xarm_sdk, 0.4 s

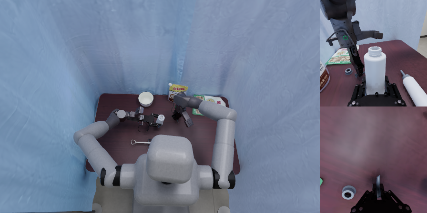R 468 -94 32, -4 4 -100, -47 88 5, 8. L 407 30 117, -9 -99 -14, -99 10 -7, 43. Camera -124 41 1285, 48 -1 -88, 2 -100 2
right.set_servo_cartesian([468.3, -94.0, 32.3, 177.2, -0.8, -151.8])
right.set_gripper_position(95)
left.set_servo_cartesian([406.8, 30.1, 117.4, -153.0, -81.2, -122.3])
left.set_gripper_position(524)

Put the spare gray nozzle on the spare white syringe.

right.set_servo_cartesian([457.5, -75.8, 97.8, 154.3, -5.3, -172.5])
right.set_gripper_position(0)
left.set_servo_cartesian([406.8, 30.2, 117.4, -153.1, -81.3, -122.2])
left.set_gripper_position(0)
